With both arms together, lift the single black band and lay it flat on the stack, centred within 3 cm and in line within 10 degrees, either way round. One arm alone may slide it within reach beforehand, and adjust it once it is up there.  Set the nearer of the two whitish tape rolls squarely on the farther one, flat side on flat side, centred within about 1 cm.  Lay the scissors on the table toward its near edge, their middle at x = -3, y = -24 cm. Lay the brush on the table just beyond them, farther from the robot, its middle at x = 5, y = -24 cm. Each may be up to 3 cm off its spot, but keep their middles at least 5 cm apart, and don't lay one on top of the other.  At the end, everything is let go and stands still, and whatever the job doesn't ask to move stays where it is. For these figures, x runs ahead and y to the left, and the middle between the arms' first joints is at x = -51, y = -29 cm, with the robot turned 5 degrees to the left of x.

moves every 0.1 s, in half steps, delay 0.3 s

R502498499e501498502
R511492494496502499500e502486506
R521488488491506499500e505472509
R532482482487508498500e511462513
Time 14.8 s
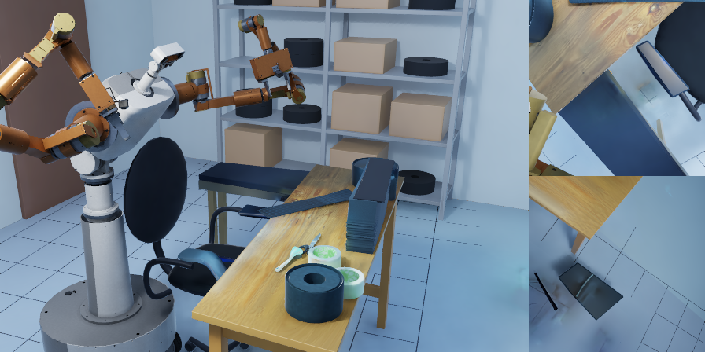C520 R412603587553583483520468407084e331585543 L513620810529595491415521451083e530619846

R541476477482508498500e515452518
R551472475478508497500e521442522
R561468474476508498500e531432527
R571464474472508499500e543426531
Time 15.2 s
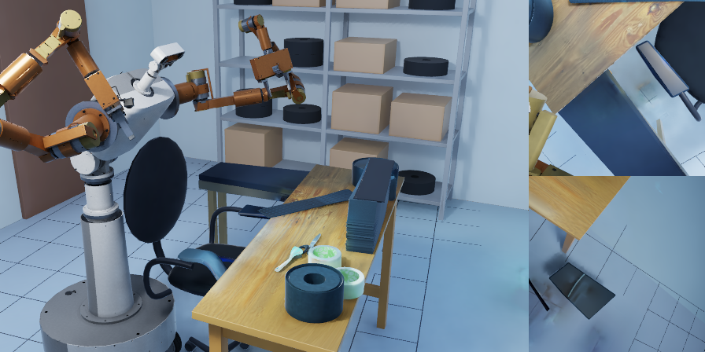C520 R418601583552581474516461409084e333579545 L513620810529595491415521451083e530619846

R585462478468506499500e558422536
R598462484463502498500e572420540
R612464491461498499500e587424545
R624468502458494500500e606428551
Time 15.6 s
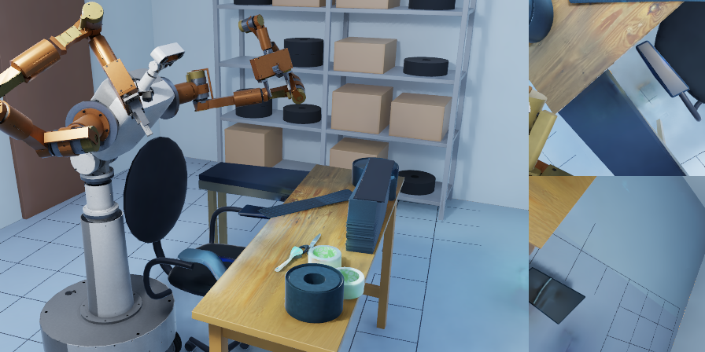C520 R432594578552574456510444418084e342565551 L513620810529595491415521451083e530619846

R638476518456490501500e622436556
R652488537456486501500e638446563
R663502556456480503500e650464567
R670522577458474502500e662484571
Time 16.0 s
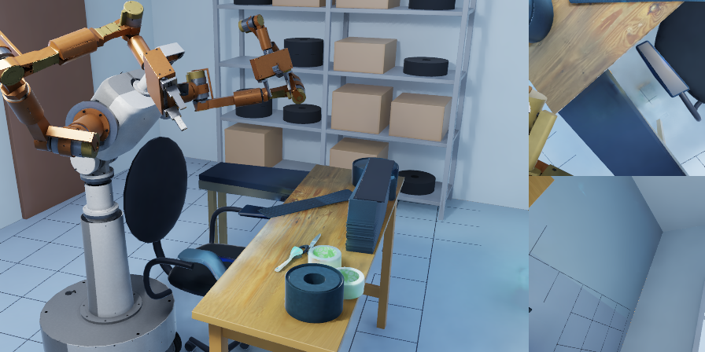C520 R457587577554557438512422438084e363552561 L513620810529595491415521451083e530619846

R673544601461468504500e670506575
R671568625462464505500e673528580
R666592648465460504500e676552585
R653618670470456505500e670576587
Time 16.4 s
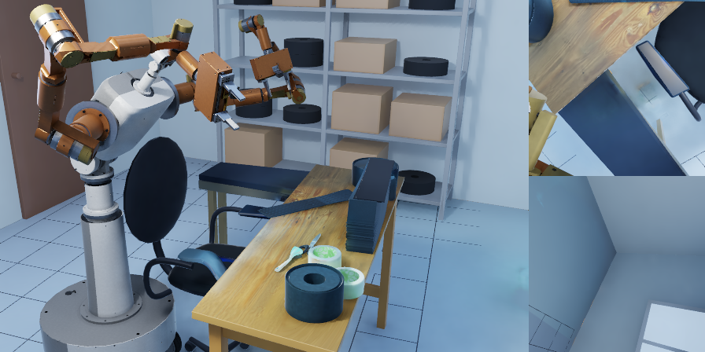C520 R492590591564538434521408468084e394548575 L513620810529595491415521451083e530619846

R632640688474454505500e660598591
R608658704481452507500e647620594
R582672715486452507500e630638593
R552678721491452505500e613652595
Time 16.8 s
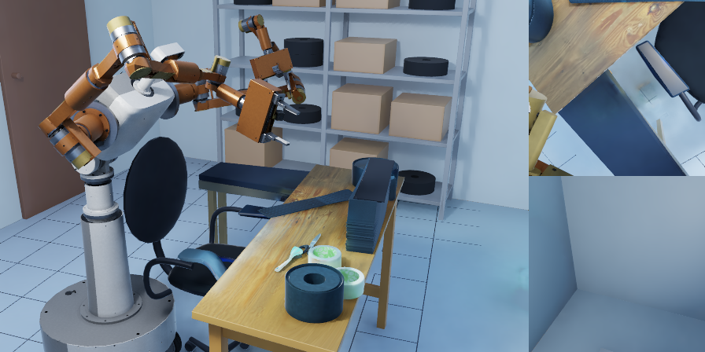C520 R524612624582526449529404497084e427562592 L513620810529595491415521451083e530619846

R522682726496452506500e592662594
R494676723500456506500e570668594
R468664718504458505500e549668593
R447650711508460505500e528666590
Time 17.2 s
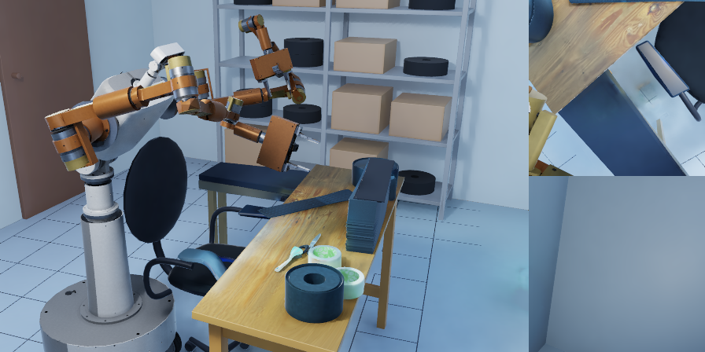C520 R537647668594527477530406515084e451591611 L513620810529595491415521451083e530619846

R430634700512466504500e510660586
R419614682514470503500e495650585
R412596668514472503500e481638577
R412576651514476503500e471626572
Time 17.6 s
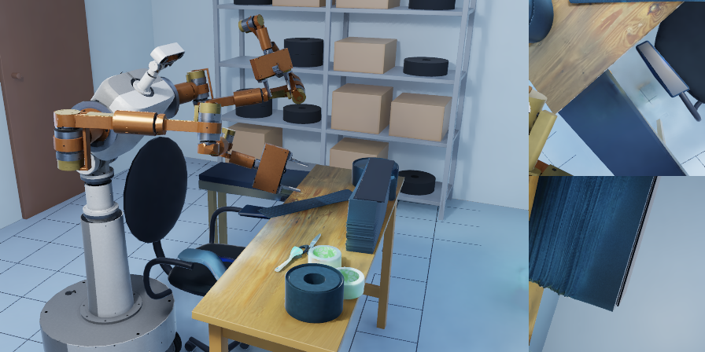C520 R528678711595529505528406519084e458623628 L513620810529595491415521451083e530619846

R413562636514480503500e464612566
R419546617514484503500e462596560
R427534599514488503500e461580552
R438522580511490502500e465566545
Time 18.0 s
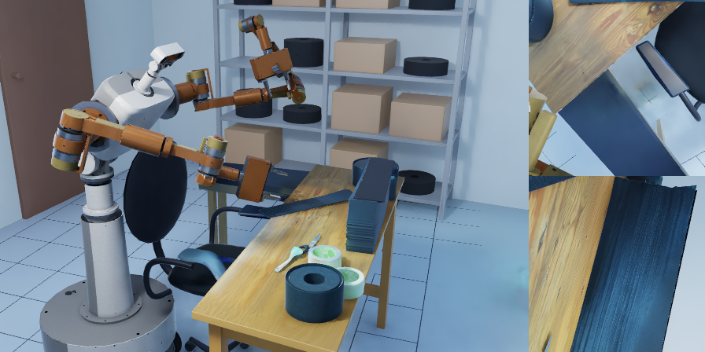C520 R511695741592530524527405515084e454649643 L513620810529595491415521451083e530619846

R450514563509492501500e470550534
R463508545507496502500e478536527
R479502529e485520518
R489498517e495508508
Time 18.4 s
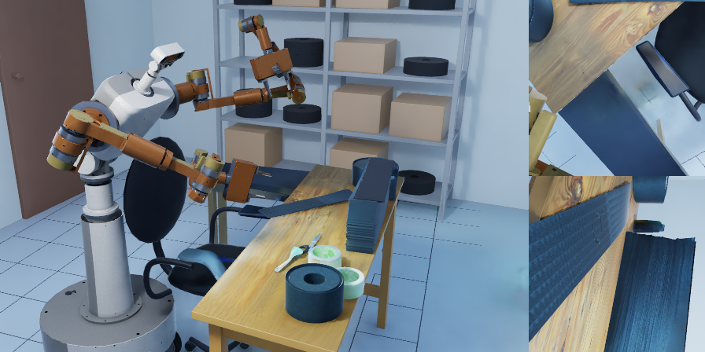C520 R499701758590529533528404510084e448663651 L513620810529595491415521451083e530619846

R495496508
R496498506
R498498505
R498496507
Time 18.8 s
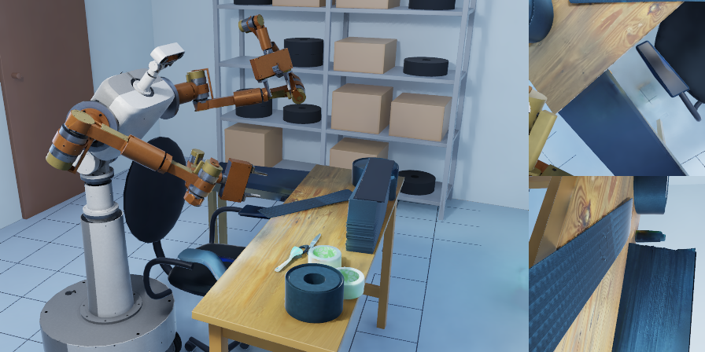C520 R496701761589530534528404508084e446667654 L513620810529595491415521451083e530619846

R496496508
R497498503
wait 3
R502512499502502495492
R501522497503506490492
R501526496501508491500
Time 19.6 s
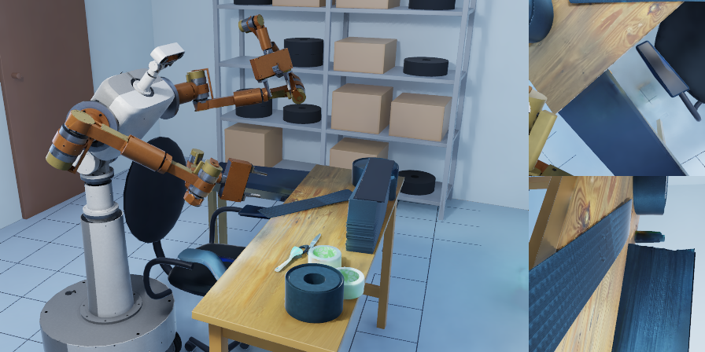C520 R496701761589529534528404508084e445668655 L513620810529595491415521451083e530619846

R499526498503508490490e469544513
R501528497503508490491e464550513
R499532496503508490500
R499518498502506493500
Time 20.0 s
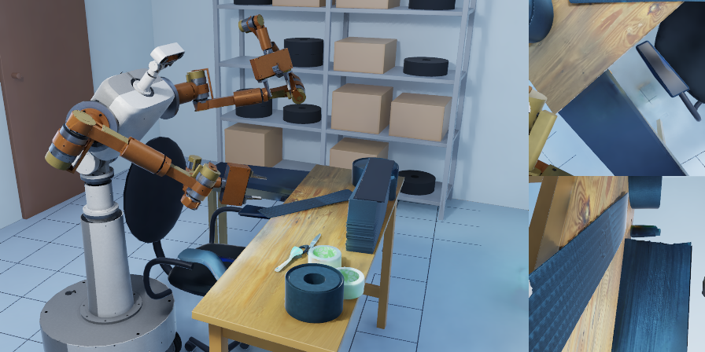C520 R497705761593522530521402505071e442672657 L513620810529595491415521451083e530619846

R497520499502506493490
R501524497503508490490
R499528496501508491500e461542514
R499518498502504495500e466538506
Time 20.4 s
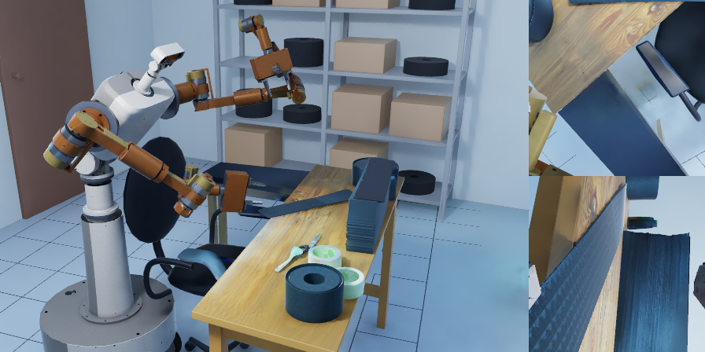C520 R497710760596515525515401502063e436680660 L513620810529595491415521451083e530619846

R499522498502506495490
R501524496503508490490
R501528496502508489500
R499518498500506494500e467526514
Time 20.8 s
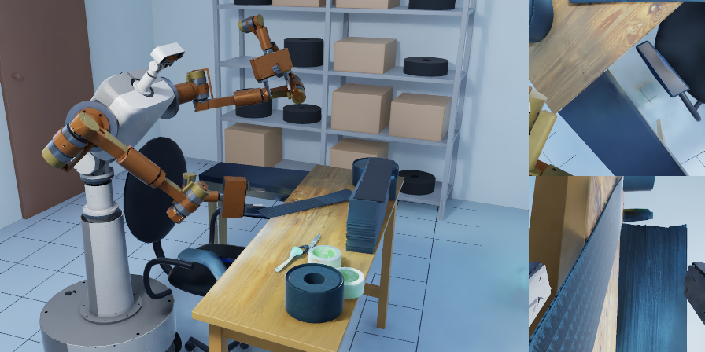C520 R498715759597509521510400500054e429686663 L513620810529595491415521451083e530619846

R502514495501506496493e467526510
R506520487504508492493
R504518488502504493500
R504508488
